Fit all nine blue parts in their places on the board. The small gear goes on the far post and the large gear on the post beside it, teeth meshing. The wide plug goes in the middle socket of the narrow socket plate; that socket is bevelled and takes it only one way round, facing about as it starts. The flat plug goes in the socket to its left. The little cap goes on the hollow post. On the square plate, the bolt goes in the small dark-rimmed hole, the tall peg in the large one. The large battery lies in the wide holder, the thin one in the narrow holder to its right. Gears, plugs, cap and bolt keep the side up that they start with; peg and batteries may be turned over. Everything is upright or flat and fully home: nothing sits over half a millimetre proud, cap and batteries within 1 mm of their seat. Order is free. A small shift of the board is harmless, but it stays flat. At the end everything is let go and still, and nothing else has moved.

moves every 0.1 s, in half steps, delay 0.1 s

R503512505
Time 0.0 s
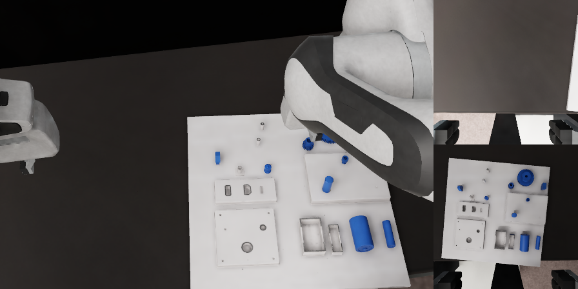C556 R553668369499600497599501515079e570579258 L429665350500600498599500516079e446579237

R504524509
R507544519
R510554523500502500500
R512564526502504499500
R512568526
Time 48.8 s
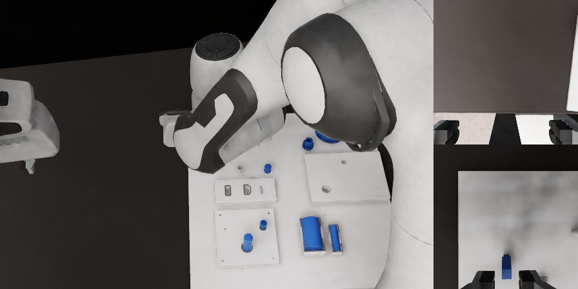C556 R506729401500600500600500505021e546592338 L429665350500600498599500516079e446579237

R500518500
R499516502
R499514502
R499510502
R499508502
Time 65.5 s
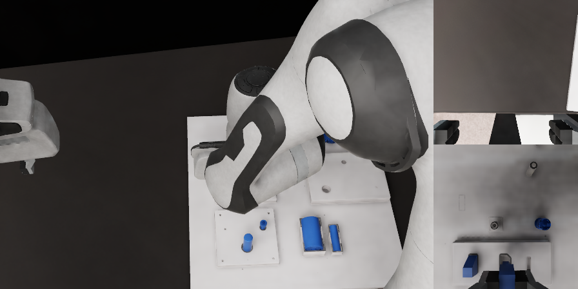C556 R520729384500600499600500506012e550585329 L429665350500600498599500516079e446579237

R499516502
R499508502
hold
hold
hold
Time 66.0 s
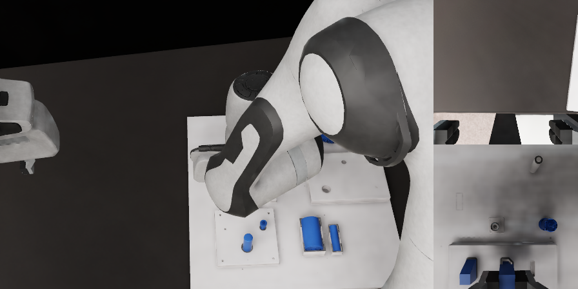C556 R520731384500600499600500506012e549586330 L429665350500600498599500516079e446579237

R501500498
R501502498
R500504500
R500504500
R500506500
R500506500
R499508502
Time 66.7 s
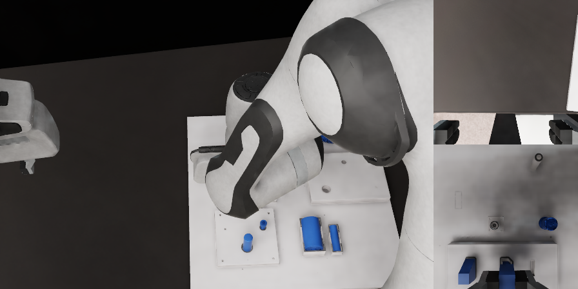C556 R520732383500600500600500506012e549586331 L429665350500600498599500516079e446579237

R499508502
R498506501
hold
hold
hold
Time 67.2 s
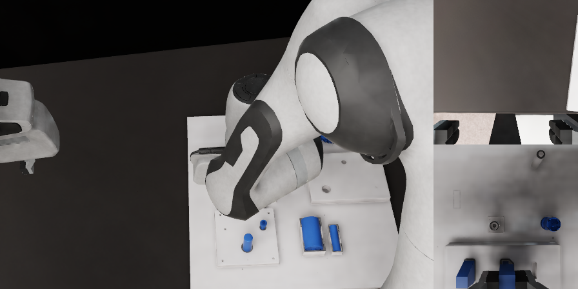C556 R520733383500600500600500506012e549587332 L429665350500600498599500516079e446579237

hold
R500504500
R500508500
R500510500
R499508502
R499506502
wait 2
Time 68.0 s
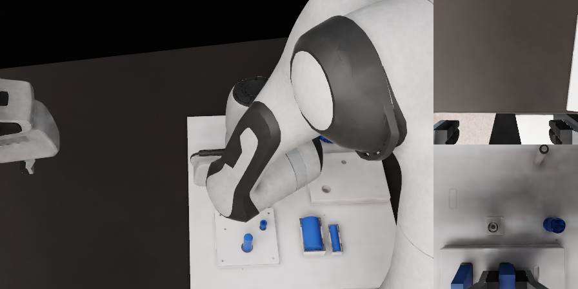C556 R520735384500600499600500506012e548588333 L429665350500600498599500516079e446579237

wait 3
R500500500502502501514
R500500500502502501505
R500500500500500500507
hold
R500500500500500500507
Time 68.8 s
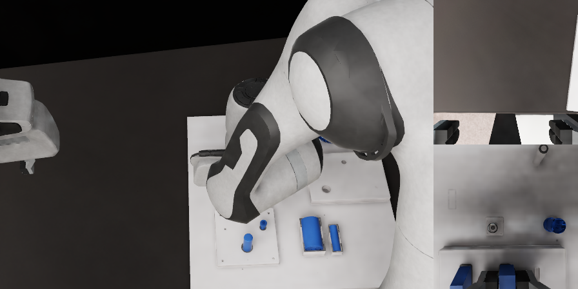C556 R520735384500600500600500505019e548588333 L429665350500600498599500516079e446579237

hold
hold
hold
R500486500
R500472500
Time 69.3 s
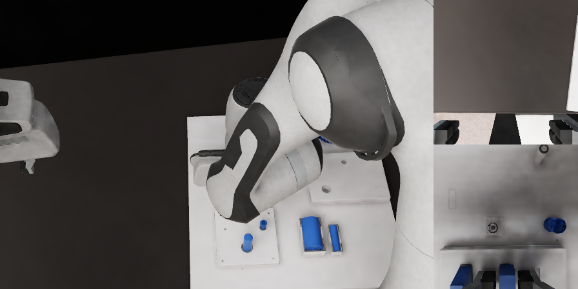C556 R520734384500600500600500505019e549587332 L429665350500600498599500516079e446579237

R505452503
R511442507
R526462528498500499506
R535486538498500499506
R535504540498500499505
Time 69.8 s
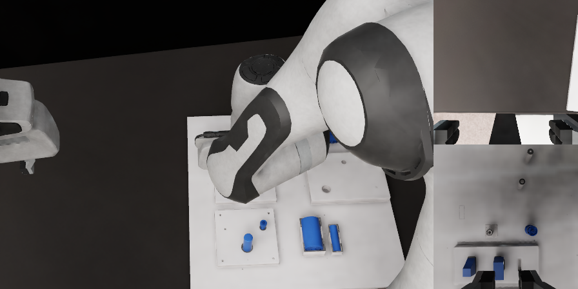C556 R523724388500600500600500505022e552583326 L429665350500600498599500516079e446579237

R520502526
R510504515
R510510515
R516514517
R512512516
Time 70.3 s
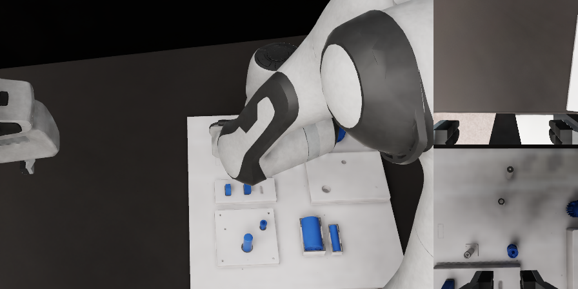C556 R529726394500600500600500505023e554584329 L429665350500600498599500516079e446579237

R508508510
R502504507
R501508504
R499512502
R500516500
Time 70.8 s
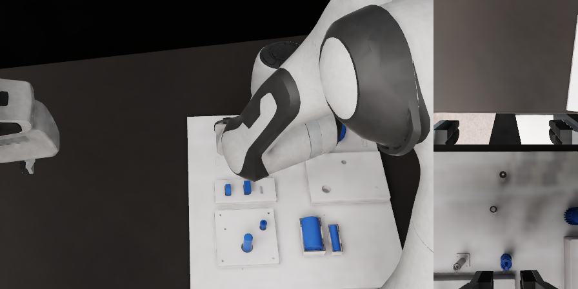C556 R530728396500600500600500505023e554586332 L429665350500600498599500516079e446579237

R499512502
R499504502
hold
hold
hold
R500510500
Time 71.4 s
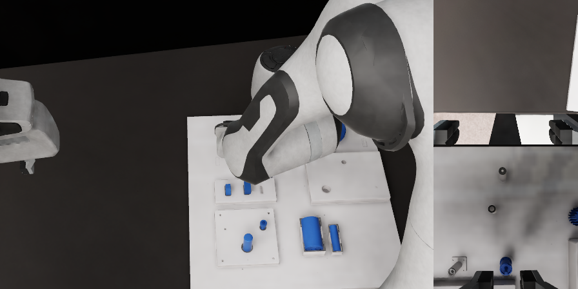C556 R530730396500600500600500505023e554588334 L429665350500600498599500516079e446579237

R500518500
R500522500
R499512502
R499508502
R499510502
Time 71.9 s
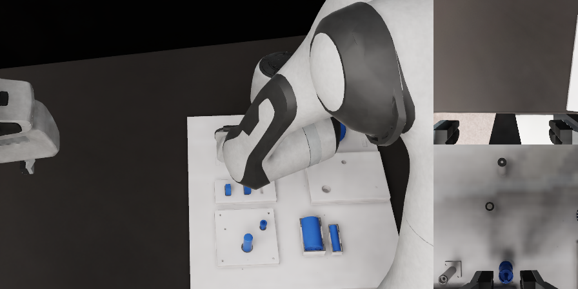C556 R530733396500600500600500505023e553589337 L429665350500600498599500516079e446579237

R500516500
R499514502
R499508502
R498504499
R498504499
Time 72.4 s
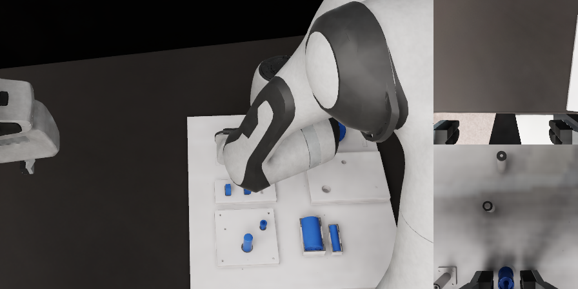C556 R530736396500600500600500505023e552591338 L429665350500600498599500516079e446579237

R500504500500500500495
R502502501500500500495
R499500502500500500490
R499500502500500500493
R500500500500500500493
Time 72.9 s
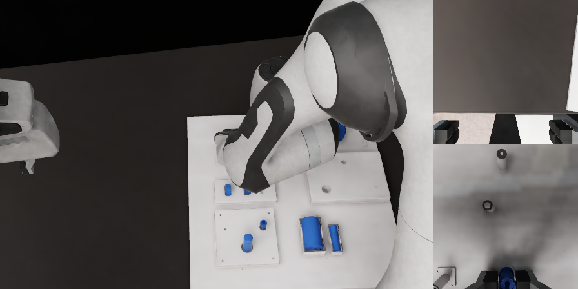C556 R530736396500600500600500505014e552591338 L429665350500600498599500516079e446579237

R500502500500500500494
R500500500500500500495
R500500500500500500495
R500500500500500500505
hold
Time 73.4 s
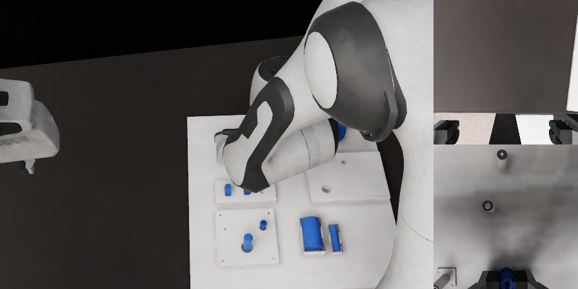C556 R530736396500600500600500505012e552591338 L429665350500600498599500516079e446579237

hold
hold
R500490500
R500480500
R490462497
R483452495
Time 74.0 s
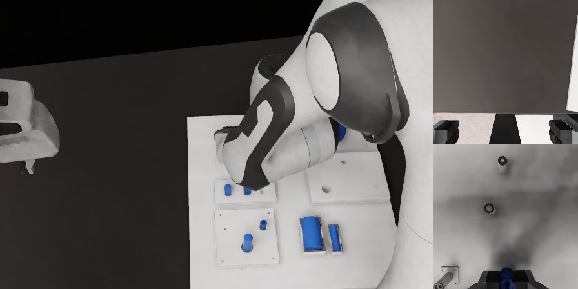C556 R530733396501600500600499505012e552589336 L429665350500600498599500516079e446579237

R464460495
R456476494
R456488494
R471492499
R484500500
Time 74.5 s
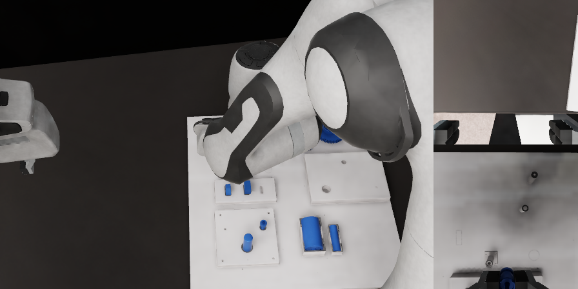C556 R520726395501600500600499505012e551586332 L429665350500600498599500516079e446579237

R484508498
R480512497
R483510502
R489504501
R496508501
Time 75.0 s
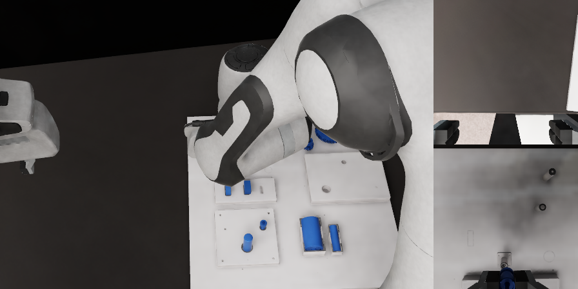C556 R517728395500600499600500505012e549588333 L429665350500600498599500516079e446579237

R498512499
R501516502
R499508502
hold
hold
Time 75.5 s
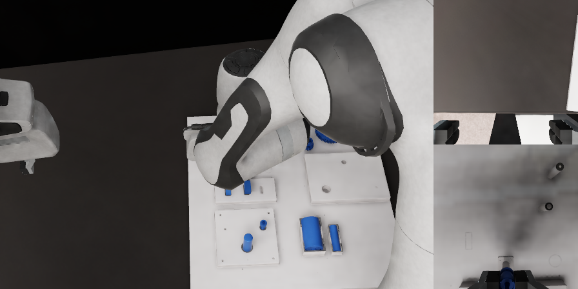C556 R516731395500600499600500505012e548589335 L429665350500600498599500516079e446579237

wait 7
R500502500
R500504500501500502500
R500506500
R500508500
R499508502
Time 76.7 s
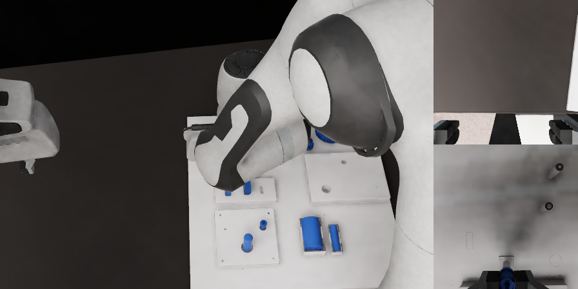C556 R516731394500600500600500505012e548589335 L429665350500600498599500516079e446579237

R499506504
R499508502
R499510502
R499510502
R499508502
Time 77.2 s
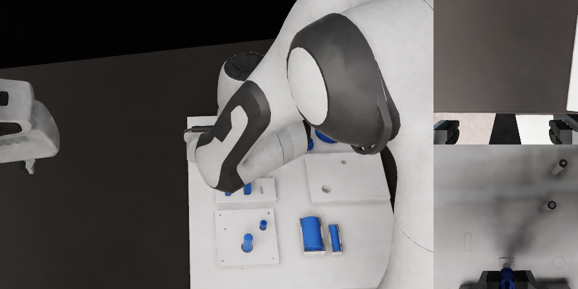C556 R516733395500600500600500505012e548590336 L429665350500600498599500516079e446579237

R499504502
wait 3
R500502500500500500514
R500500500500500500508
R500500500500500500510
hold
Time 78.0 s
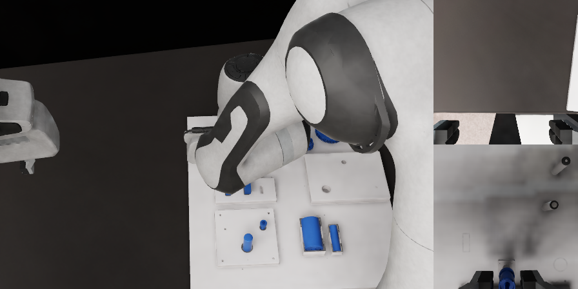C556 R516733395500600500600500505022e548590336 L429665350500600498599500516079e446579237

hold
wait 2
R500484500
R500472500
R512456503
R523452506
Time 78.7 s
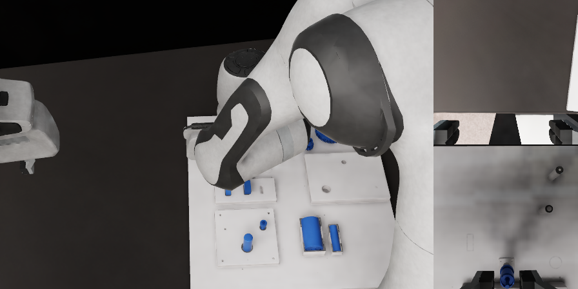C556 R517728395500600500600500505022e549588334 L429665350500600498599500516079e446579237

R549466517498500501506
R560482524498500501506
R556496523
R551498524
R553498525
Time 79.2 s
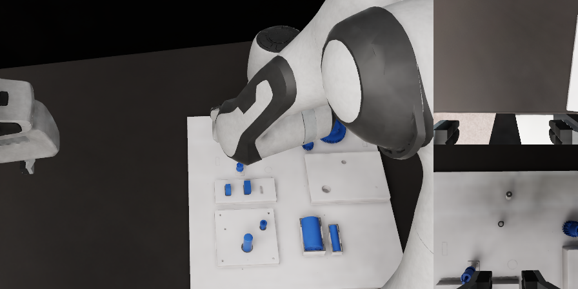C556 R529723400499600500600501505026e555585331 L429665350500600498599500516079e446579237

R566500530
R544502520
R535506518
R535506518
R550506522
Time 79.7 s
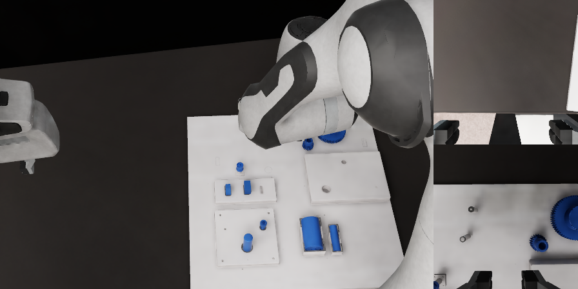C556 R543724406499600500600501505026e559586333 L429665350500600498599500516079e446579237

R535504516
R514510508501500498500
R511514507
R518516509
R516512510
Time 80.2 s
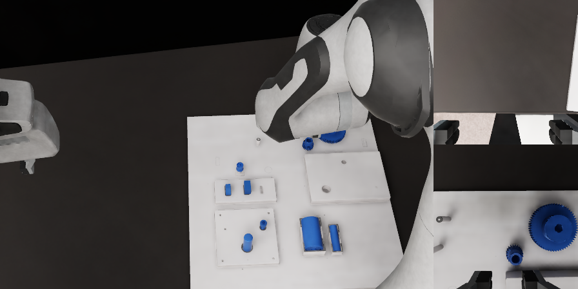C556 R550727409500600500600500505026e561588336 L429665350500600498599500516079e446579237

R511508507
R505506503
R504510501
R501512502
R499516502
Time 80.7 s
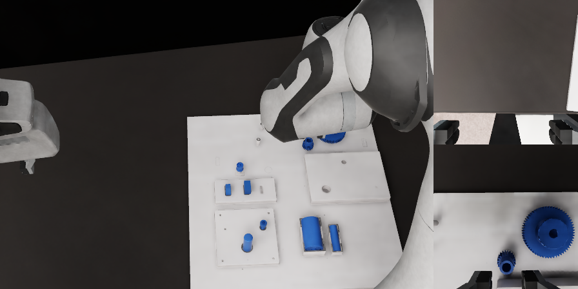C556 R551728410500600500600500505026e561589338 L429665350500600498599500516079e446579237

R499512502
R500504500
R502500501
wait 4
R500506500
R500512500
R500516500
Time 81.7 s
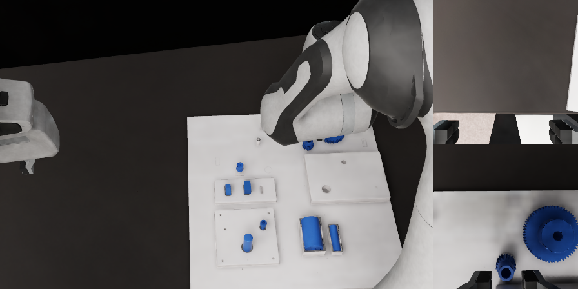C556 R551731410500600500600500505026e561591339 L429665350500600498599500516079e446579237

R499516502
R499514502
R499512502
R499510502
R499504502
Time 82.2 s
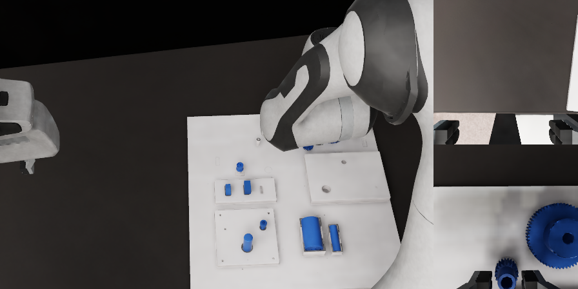C556 R551734410500600500600500505026e561593342 L429665350500600498599500516079e446579237

R499502502
R500502500500500500495
R502502501500500500495
R500502500500500500490
R500502500500500500492
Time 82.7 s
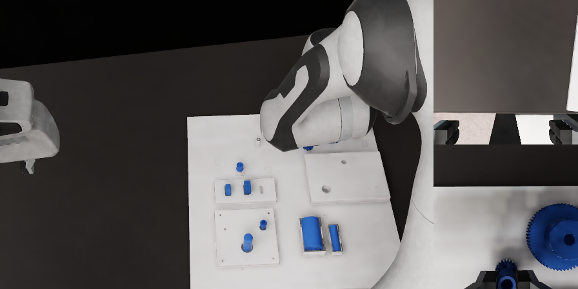C556 R551734410500600500600500505017e561593342 L429665350500600498599500516079e446579237

R500500500500500500491
R500500500500500500493
R500500500500500500495
R500500500500500500495
R500500500500500500505
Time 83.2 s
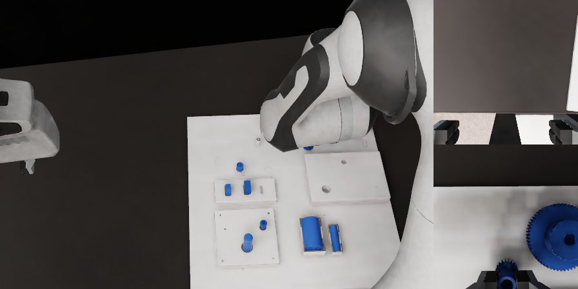C556 R551734410500600500600500505014e561593342 L429665350500600498599500516079e446579237

hold
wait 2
R500490500
R499478502
R488460505
R478450506
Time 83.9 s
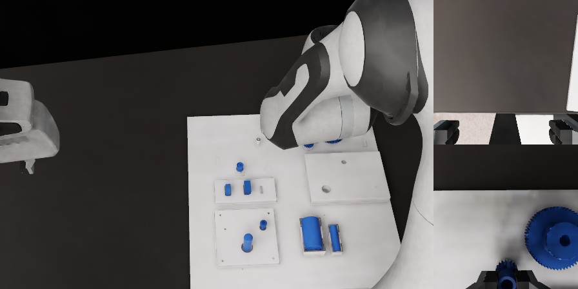C556 R551732411501600500600499505014e561592341 L429665350500600498599500516079e446579237

R455458515
R442470524
R451484522
R455492521
R459498520
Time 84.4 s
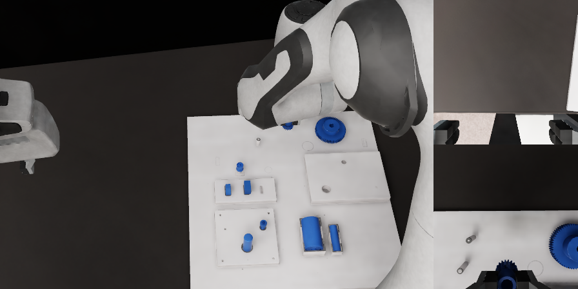C556 R540724415500600500600499505014e558589337 L429665350500600498599500516079e446579237

R453500520
R465500513
R481504509
R485510508
R481514509
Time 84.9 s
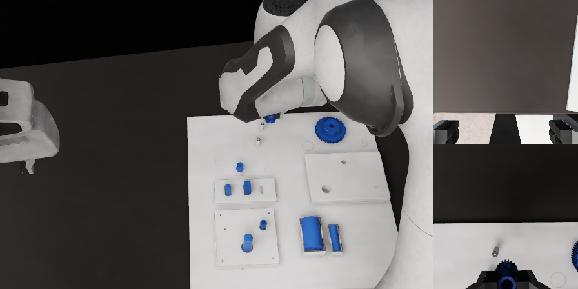C556 R531724419500600500600500505014e555592340 L429665350500600498599500516079e446579237

R483510508
R490506508
R495502503
R498506501
R500510500
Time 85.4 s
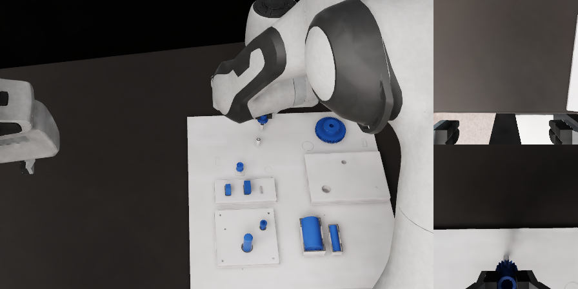C556 R528727421500600500600500505014e553594342 L429665350500600498599500516079e446579237

R500516500
R499510502
hold
hold
hold
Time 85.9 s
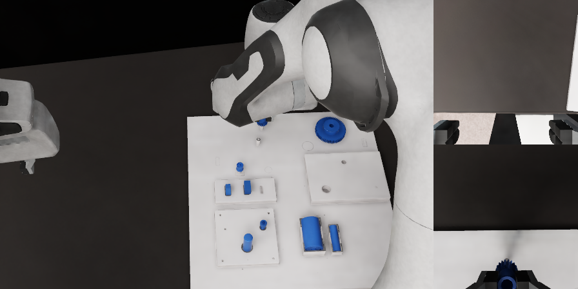C556 R528729421500600500600500505014e553595344 L429665350500600498599500516079e446579237

hold
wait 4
R500502500
R500504500499498502500
R500506500
R500506500
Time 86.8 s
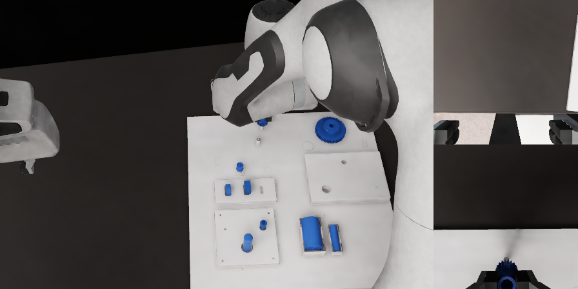C556 R528729421500600500600500505014e553595343 L429665350500600498599500516079e446579237

R499506502
R498506501
R499508502
R499512502
R499514502
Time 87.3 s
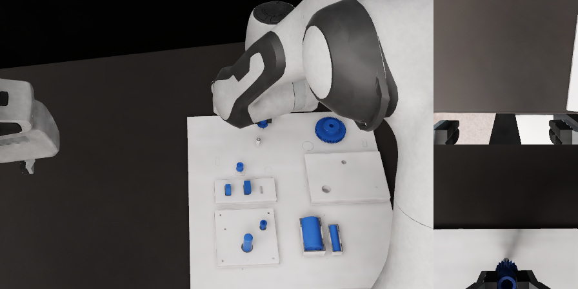C556 R528730420500600500600500505014e553596344 L429665350500600498599500516079e446579237

R499514502
R499514502
R499512502
R499512502
R499514502
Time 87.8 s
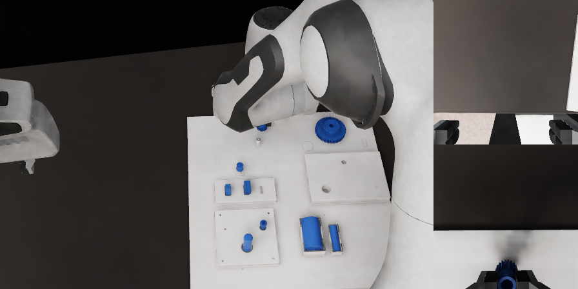C556 R528733420500600500600500505014e553597346 L429665350500600498599500516079e446579237

R499512502
R499508502
hold
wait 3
R499500502500500500514
R499500502500500500508
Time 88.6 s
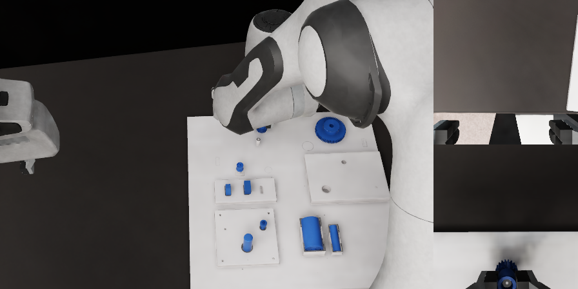C556 R528734421500600500600500506017e552598347 L429665350500600498599500516079e446579237

R500500500500500500510
hold
hold
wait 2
R500486500
R500474500
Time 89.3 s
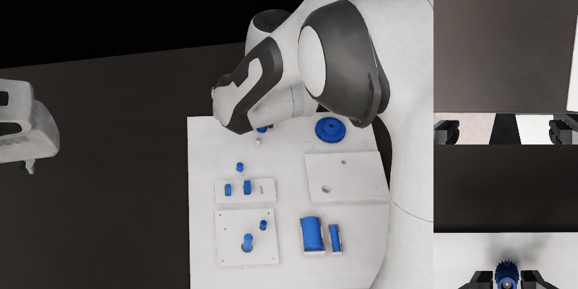C556 R528734421500600500600500506024e553597346 L429665350500600498599500516079e446579237

R511458499
R521454497
R547468496500500500521
R566484495500500500521
R555496494500500500511
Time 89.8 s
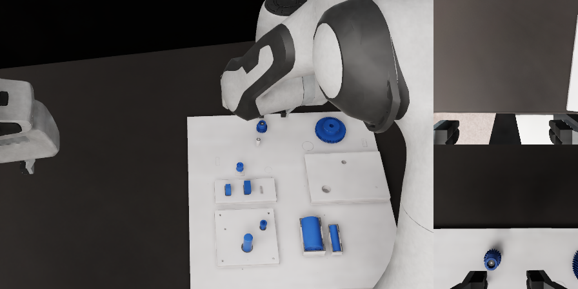C556 R537725420500600500600500506046e556593341 L429665350500600498599500516079e446579237

R554498498
R554496498
R571498496
R569500498
R552502498
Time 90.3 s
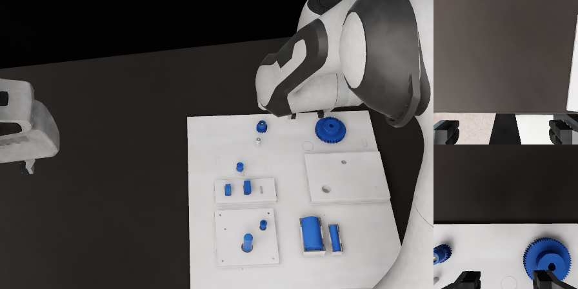C556 R553725420500600500600500506046e562591340 L429665350500600498599500516079e446579237

R542502499
R530502498
R521506497
R515510498
R518512501
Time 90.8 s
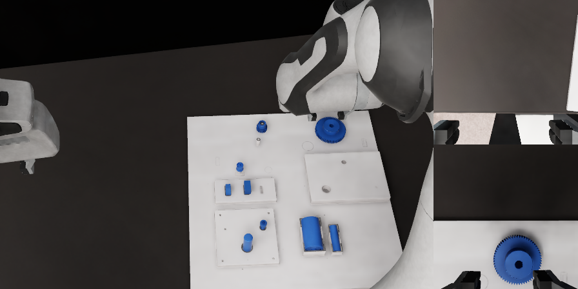C556 R560726419500600500600500506046e565591340 L429665350500600498599500516079e446579237

R516512500
R512508501
R506504502
R503508503
R501514502
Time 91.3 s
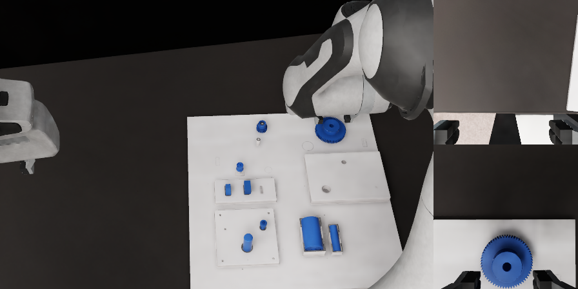C556 R563728419500600500600500506046e566592342 L429665350500600498599500516079e446579237

R499518502
R501510502
hold
hold
hold
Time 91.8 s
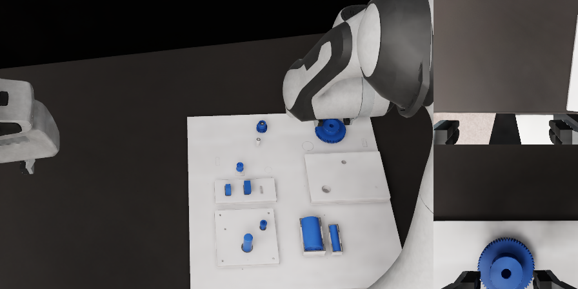C556 R564730420500600500600500506046e566594343 L429665350500600498599500516079e446579237

hold
R500506500
R500512500
R500516500
R499516502
R501514502
R501512502
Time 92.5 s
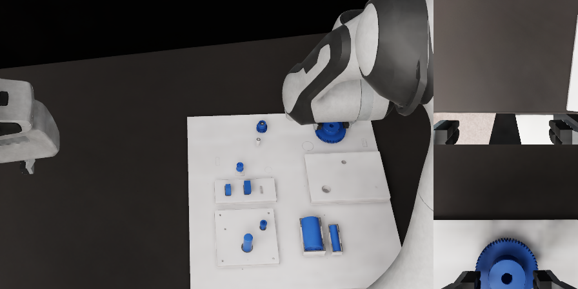C556 R563733419500600500600500506046e566595345 L429665350500600498599500516079e446579237

R501510502
R499506502
hold
R500502500500502500495
R500502500500502500495
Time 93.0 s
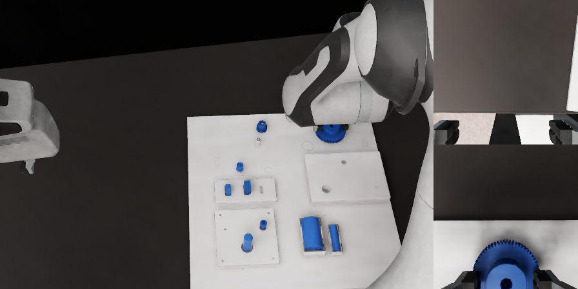C556 R564734419500600500600500505041e566596346 L429665350500600498599500516079e446579237

R500502500500500500490
R499502502500500500490
R499500502500500500490
R500502500500500500490
R500500500500500500495
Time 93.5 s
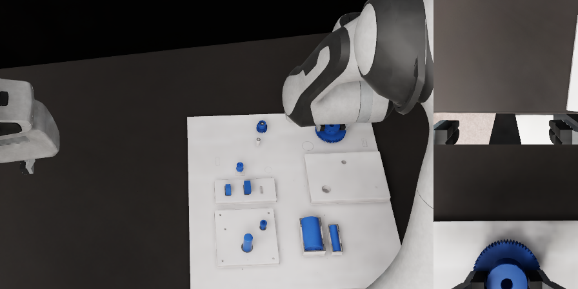C556 R564735420500600500600500505033e566596346 L429665350500600498599500516079e446579237

R500500500500500500495
R500500500500500500495
R500500500500500500505
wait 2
R498488499
R498478499
R485460496
